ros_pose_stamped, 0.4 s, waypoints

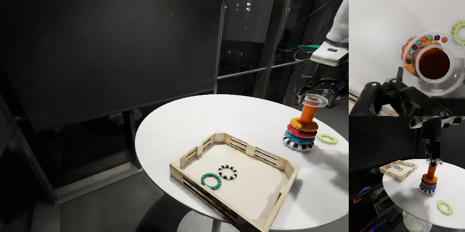R 511 -128 188, 14 -18 -97, -73 -68 2, 82. Camera 283 556 444, 77 -42 -47, -50 -87 -4
pose: {position: {x: 0.5113, y: -0.1276, z: 0.1880}, orientation: {x: 0.911, y: -0.396, z: 0.103, w: 0.055}}
gripper: {position: 0.0819}

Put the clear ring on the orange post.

pose: {position: {x: 0.5125, y: -0.1262, z: 0.1445}, orientation: {x: 0.906, y: -0.405, z: 0.110, w: 0.050}}
gripper: {position: 0.0609}
